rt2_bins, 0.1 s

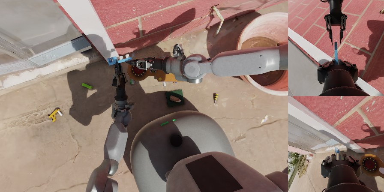R 521 96 357, 45 76 -47, 21 -60 -77, 32. L 548 153 322, 87 -25 43, 21 -60 -77, 12. Camera 312 99 1142, 5 -2 -100, -32 -95 0

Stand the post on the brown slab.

0 130 132 125 128 128 128 169 128 128 128 128 128 128 255
